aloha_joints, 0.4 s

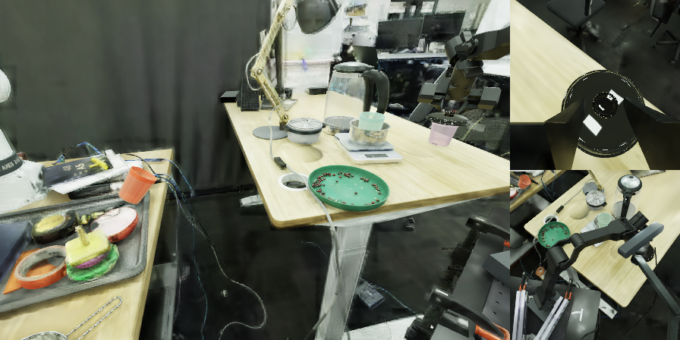R joints -19 118 98 -35 19 24, 482 -220 117, 42 -48 -77, -75 -67 1, 46. Camera -156 554 337, 86 -18 -48, -21 -98 -2
[-0.324, 2.051, 1.707, -0.602, 0.327, 0.411, 0.53]

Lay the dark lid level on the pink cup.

[-0.237, 1.917, 1.654, -0.711, 0.374, 0.489, 0.53]
